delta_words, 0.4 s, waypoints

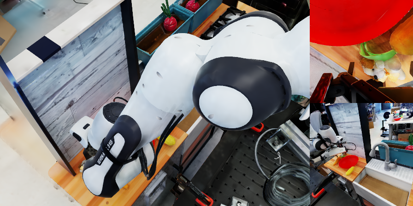R -211 920 349, -37 93 -5, 20 3 -98, 87. Camera 938, 0 84 54, 100 0 0

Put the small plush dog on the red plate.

R down 2 cw 1 tipright 1 close 53
